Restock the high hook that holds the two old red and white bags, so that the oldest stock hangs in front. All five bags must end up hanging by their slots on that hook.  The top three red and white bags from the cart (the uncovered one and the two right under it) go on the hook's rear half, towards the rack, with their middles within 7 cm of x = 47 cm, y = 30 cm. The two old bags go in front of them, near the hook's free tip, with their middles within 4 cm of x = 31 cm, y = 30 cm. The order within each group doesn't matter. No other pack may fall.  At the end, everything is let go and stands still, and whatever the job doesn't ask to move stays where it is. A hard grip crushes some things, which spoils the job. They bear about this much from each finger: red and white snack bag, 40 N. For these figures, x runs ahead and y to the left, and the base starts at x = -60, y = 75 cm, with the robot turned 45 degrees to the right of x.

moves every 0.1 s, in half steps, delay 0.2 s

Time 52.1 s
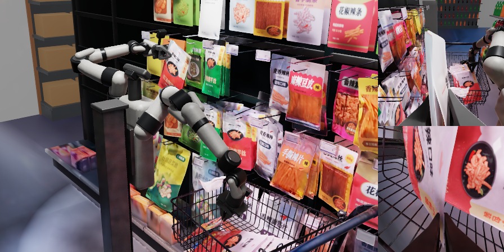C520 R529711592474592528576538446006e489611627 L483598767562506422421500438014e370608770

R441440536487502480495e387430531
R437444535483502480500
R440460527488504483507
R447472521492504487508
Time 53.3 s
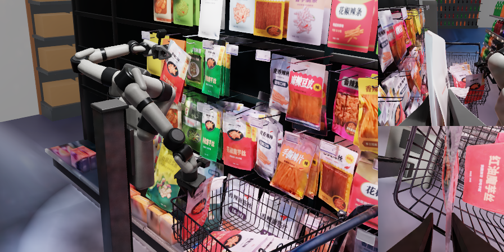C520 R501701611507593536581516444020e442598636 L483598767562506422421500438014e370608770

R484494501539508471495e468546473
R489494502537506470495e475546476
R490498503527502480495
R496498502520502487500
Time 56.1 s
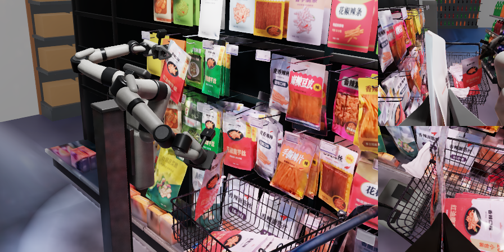C520 R521663605532570564588503453001e444600632 L483598767562506422421500438014e370608770

R583414566500482500499
R577420575500486500499
R569432591502492501499
R568440600
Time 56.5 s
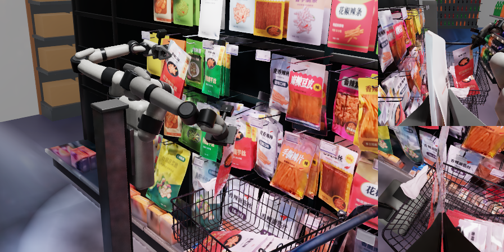C520 R538646617524570567594502465001e451595634 L483598767562506422421500438014e370608770

R564448608e504486505
R563448607500504500500e504492498
R552444614501498498500
R549442619501494498500
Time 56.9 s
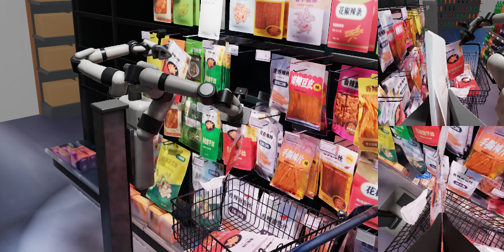C520 R550637638520571568594506466001e455591636 L483598767562506422421500438014e370608770

R532442614500490500500
R523436610497488500500e525494494
R509430612497482500499e527498490
R498422613497476498500
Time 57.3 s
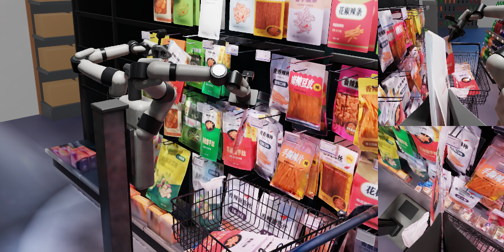C520 R557626661514571569596507472001e459589636 L483598767562506422421500438014e370608770

R485420611498472499500
R477424608498468503500
R480436590498474503500
R486444572499480502500e547500497
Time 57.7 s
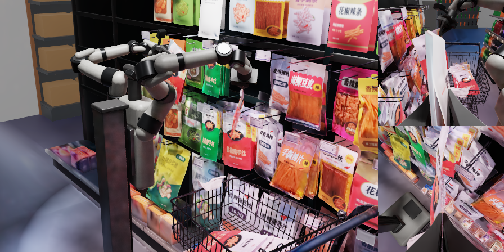C520 R554611683501573568599506492001e465588636 L483598767562506422421500438014e370608770

R493462542500488503500e536504495
R496470532501490498500
R500482513
R500484507
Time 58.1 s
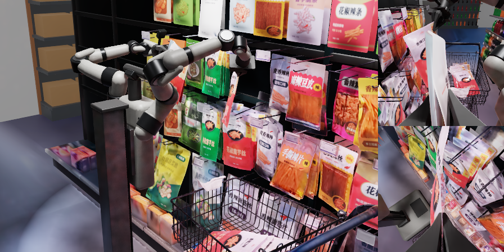C520 R553605694492574567600508503001e472588636 L483598767562506422421500438014e370608770

R499486502
R498488503
R498488503
R498488503
R500488503
R500490503
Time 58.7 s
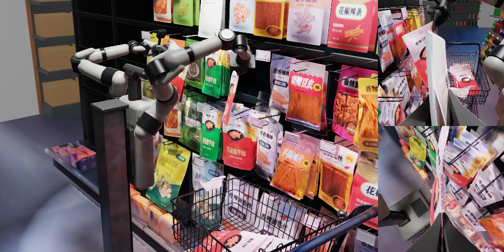C520 R552604695492574567600508503001e473588637 L483598767562506422421500438014e370608770

R500494500
hold
hold
hold
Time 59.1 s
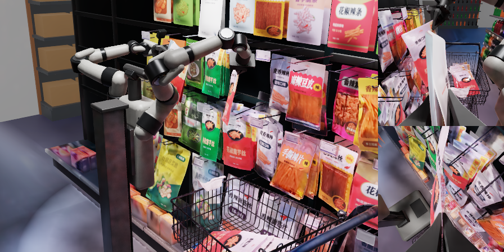C520 R552603695493573568600507503001e473588637 L483598767562506422421500438014e370608770

hold
R512498514509504502500
R524498528515506504500
R534490538518506503500
R537482537517508500500
R523472522510506500500
R510460507e523502502
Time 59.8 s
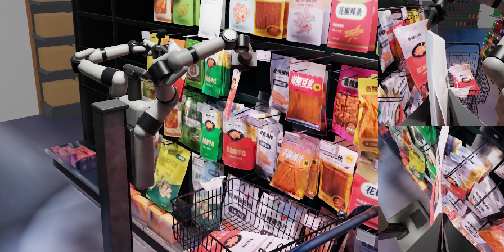C520 R557601702494565576600509500001e477589636 L483598767562506422421500438014e370608770

R496458509502496497500e518502499
R486468515502488497500
R476492532501482498500
R467498548504480495500
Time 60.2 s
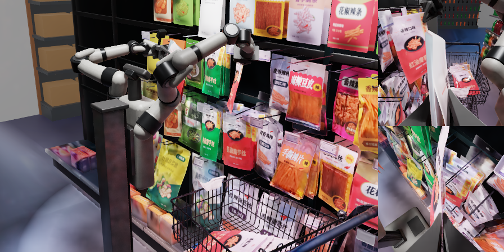C520 R557594704494563577600507502001e481590637 L483598767562506422421500438014e370608770

R472502564504486495500
R481500573501494496500
R491500573e533502512
R496508569e535500516
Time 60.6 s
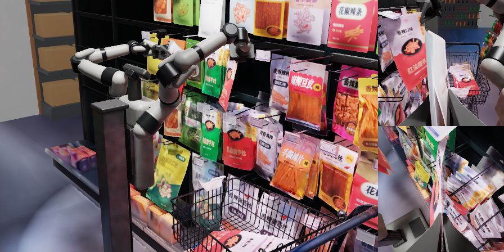C520 R551592716488562578599504512001e484590637 L483598767562506422421500438014e370608770

R500510560499502502500
R506512549
R512512531
R510504520
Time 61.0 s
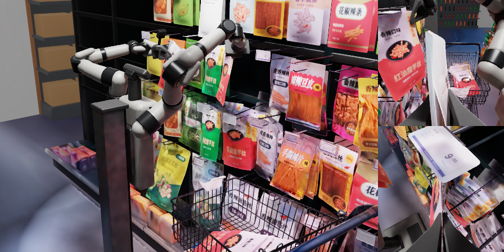C520 R550593728488562578599505511001e489590640 L483598767562506422421500438014e370608770

R512498507
R508498503
R504496501
R504496501
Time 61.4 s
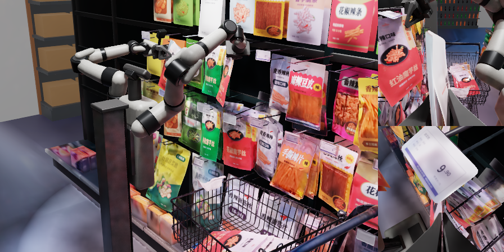C520 R551594730488562577599506511001e490589643 L483598767562506422421500438014e370608770

R504496501
R503496500
R503496500
hold
hold
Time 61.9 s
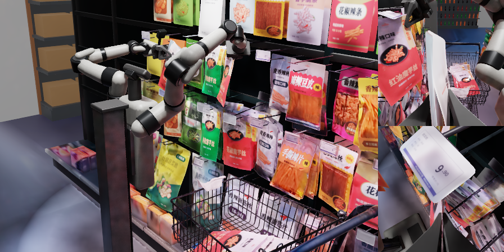C520 R551594730489562577599505510001e490589643 L483598767562506422421500438014e370608770

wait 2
R502498504502500501500
R507498508
R512500511504502501500
R516504512
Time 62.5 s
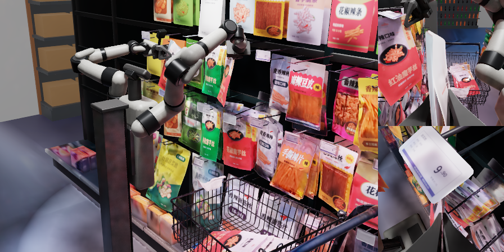C520 R552594731489562578599506510001e491589643 L483598767562506422421500438014e370608770

R513508512504502498500
R510510513505504496500
R509512512506506492500
R509510512507504490500
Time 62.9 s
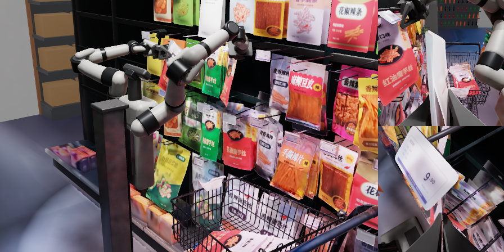C520 R555595733493560579600503507001e492590643 L483598767562506422421500438014e370608770

R507506510506504489500
R503504510504504491500
R498500506
R496500502
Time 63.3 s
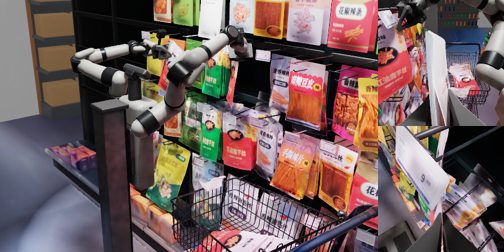C520 R557597735501558581600495503001e493591641 L483598767562506422421500438014e370608770

hold
hold
hold
hold
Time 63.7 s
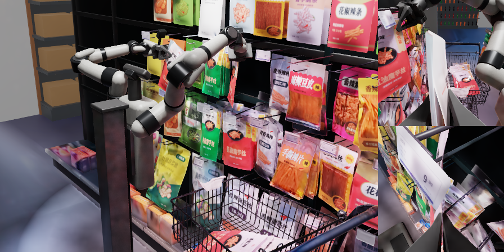C520 R557597735501558582600495503001e492592641 L483598767562506422421500438014e370608770

hold
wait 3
R502498501498500499514
R502498501498500499511
R500500500499500502509
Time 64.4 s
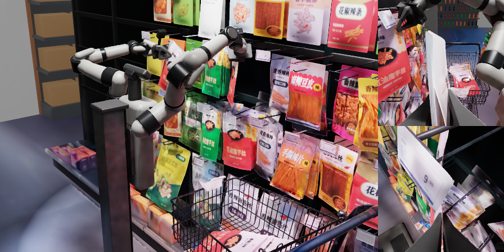C520 R556597736501557582600494503003e492592640 L483598767562506422421500438014e370608770

hold
hold
hold
R502488494
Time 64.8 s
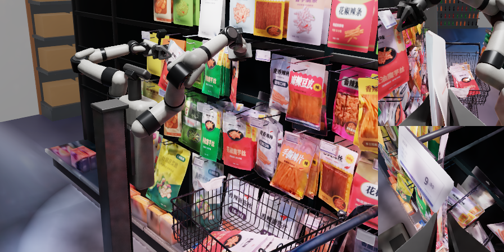C520 R556597736501557582600494503011e492592640 L483598767562506422421500438014e370608770

R503476490
R502460474
R497450463
R473456440
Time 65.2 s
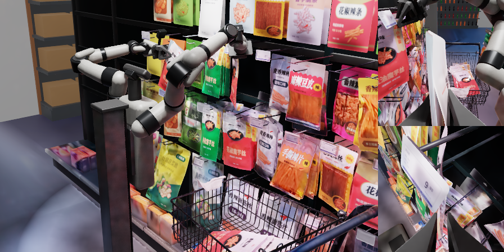C520 R556592734500556583600495504011e490591640 L483598767562506422421500438014e370608770

R445472424
R448510416492498504505
R465544419482496507505e465520456
R494580418474496511510e476514472
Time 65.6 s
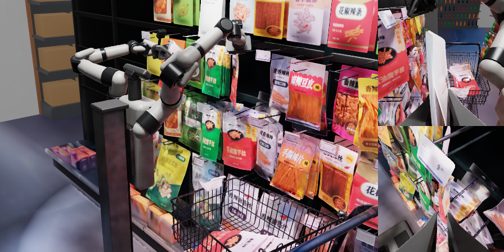C520 R551587719502558581600495502013e485592636 L483598768562506422421500438014e370608770

R511598421471496516508
R517602420469496514511
R518600416468498513507
R517600413470500513510
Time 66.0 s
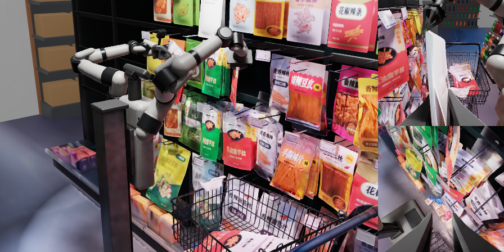C520 R553606702495573568600505503025e479594631 L483598767562506422421500438014e370608770

R516598412475502514507
R514600408478506516509
R512596407481508516506
R511588401486512512500
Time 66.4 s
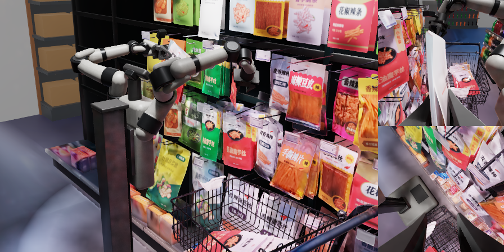C520 R557626683490583555599513498036e476593632 L483598767562506422421500438014e370608770

R509584397489514512500
R510580390491518508500
R508578392495520506500
R508578389498524506500
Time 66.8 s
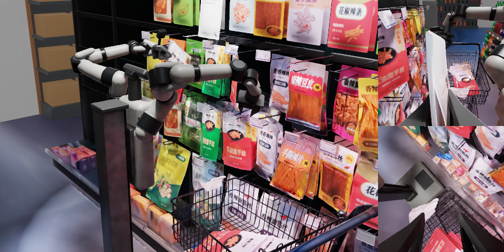C520 R559644663487586549597521489039e475593632 L483598767562506422421500438014e370608770

R508574389499526504500
R506576388499526504500
R508578389500524507500
R508580392500522507500
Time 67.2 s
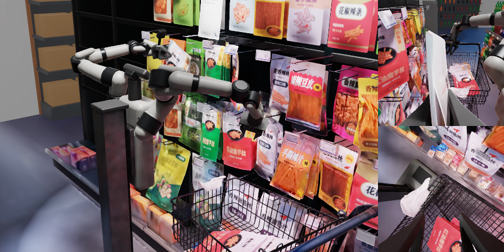C520 R560659640493586551592525471039e477596632 L483598767562506422421500438014e370608770

R508582396500522507500
R506582395500522507500
R506582398500522507500
R499584397492516507500
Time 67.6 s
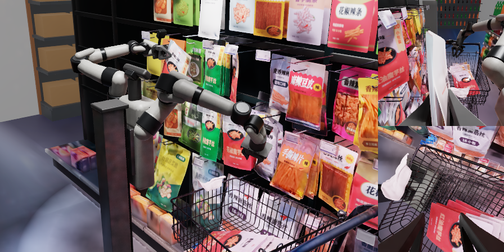C520 R561674617498586551585529456039e485601630 L483598767562506422421500438014e370608770

R494586398488512506500
R492586397479506504500
R486588395474502505500
R482586400469498505500
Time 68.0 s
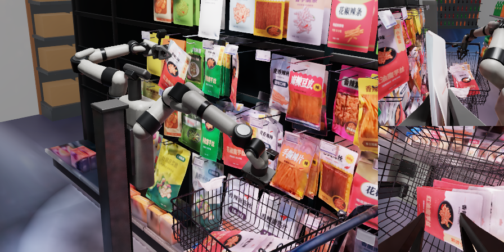C520 R560690594501590543579526444039e497611629 L483598767562506422421500438014e370608770

R475586399465496507500
R478574416469494505500
R480564430474494505500
R485544454482496504500
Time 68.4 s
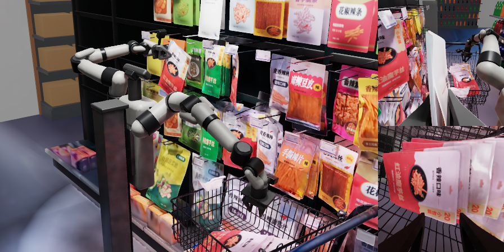C520 R557704574499598522580514441039e506622629 L483598767562506422421500438014e370608770

R490528473490498503500
R491516488
R494508495
R499504502
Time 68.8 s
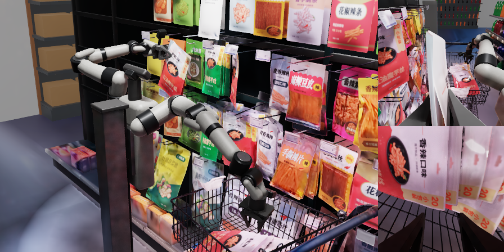C520 R555710567497599513580511441039e509628630 L483598767562506422421500438014e370608770

R499504502
R499504502
R499504502
hold
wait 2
